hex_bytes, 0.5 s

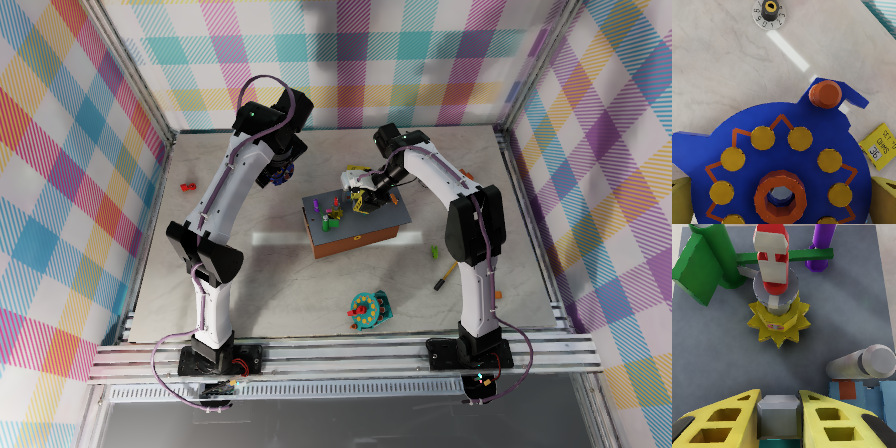R 48 826 530, -62 77 -16, -26 0 97, 18. L -147 681 553, -20 88 43, 70 -18 69, 83. Camera 959, -1 87 49, 100 1 0

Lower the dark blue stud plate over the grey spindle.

7E780B7F67F380E814FFF800800800800800800942
